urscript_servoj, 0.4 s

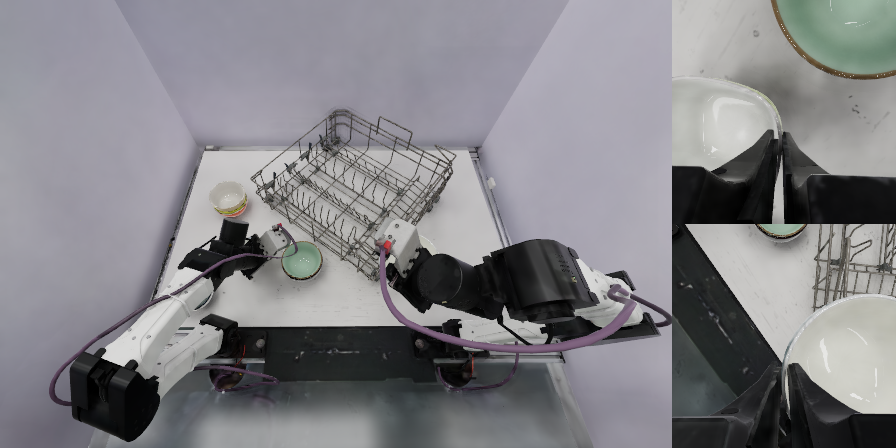R joints 89 67 100 -84 26 23, 65 -97 352, 46 57 -69, 82 -57 8, 4. L joints -17 54 35 -38 13 36, 210 223 97, 44 -36 -82, -80 -58 -18, 3. Camera -111 10 853, 51 0 -86, 0 -100 0
servoj([1.5565, 1.1612, 1.7418, -1.4633, 0.4624, 0.4010]) # right
rq_move(244) # right
servoj([-0.2975, 0.9401, 0.6125, -0.6632, 0.2205, 0.6284]) # left
rq_move(247) # left

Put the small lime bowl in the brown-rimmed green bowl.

rq_move(255) # right
servoj([-0.5460, 0.8822, 0.8787, -0.9734, 0.2049, 0.5787]) # left
rq_move(255) # left
